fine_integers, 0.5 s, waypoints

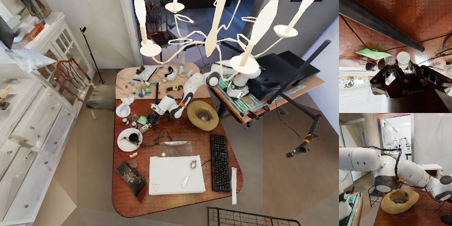R 902 -60 44, 74 14 -66, -19 98 0, 40. Camera 991 578 1195, -24 -49 -84, -90 43 0
90151,-5964,4387,-2179,22832,973,3982

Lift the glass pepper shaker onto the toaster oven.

89032,-6329,8329,-2210,23117,910,3
